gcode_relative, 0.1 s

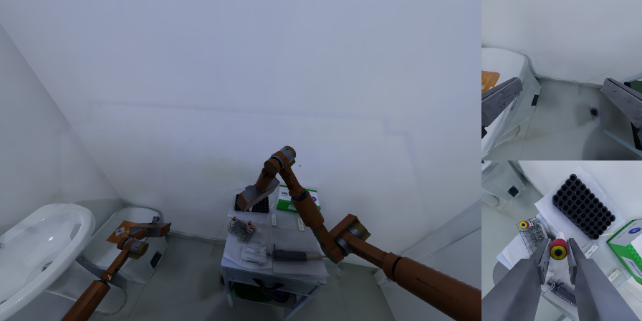R 572 -52 166, 27 14 -95, 59 -81 5, 15. L 638 447 -110, 70 -2 -72, -2 -100 1, 84. Base. Camera 161 -1 714, 79 0 -61, 0 -100 0

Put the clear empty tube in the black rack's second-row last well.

T1 G91 G1 X17.2 Y-19.8 Z-6.9 A-0.5 B1.3 C0.7 S11.5
